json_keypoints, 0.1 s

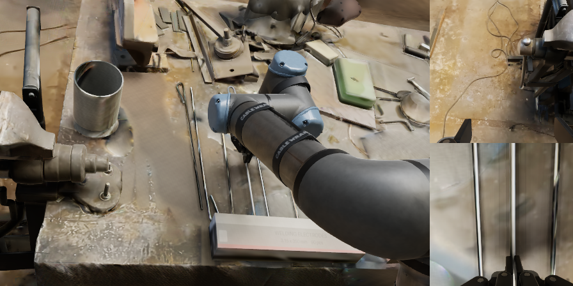R 674 -419 28, 1 0 -100, 12 99 0, 6. L 368 376 381, 48 2 -87, 2 -100 -2, 88. Camera -4 5 881, 62 -30 -73, -19 -96 23
{"right": {"points": [673.0, -419.4, 147.9, 672.2, -431.7, 27.9, 675.1, -406.3, 28.0]}, "left": {"points": [310.2, 373.7, 486.4, 369.2, 322.6, 380.6, 367.4, 430.1, 382.3]}}

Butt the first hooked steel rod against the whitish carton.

{"right": {"points": [662.7, -419.1, 137.1, 662.2, -428.7, 17.1, 664.5, -408.9, 17.1]}, "left": {"points": [310.2, 373.7, 486.4, 369.2, 322.6, 380.6, 367.4, 430.2, 382.3]}}
